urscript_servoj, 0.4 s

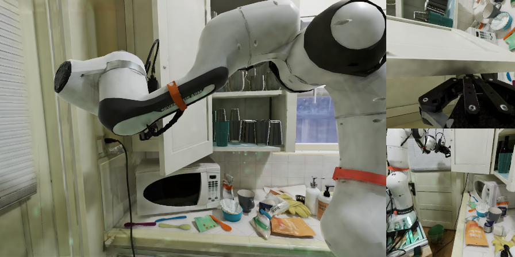R joints -12 8 64 -101 -71 79 11, 544 220 506, 53 -75 -38, -36 21 -91, 0. Camera -74 448 563, 85 -52 -9, -53 -85 -2
servoj([-0.2025, 0.1463, 1.1109, -1.7641, -1.2477, 1.3807, 0.1968])
rq_move(255)

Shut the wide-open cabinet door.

servoj([-0.2739, -0.2186, 1.0259, -1.9535, -0.9574, 1.5850, 0.1260])
rq_move(254)
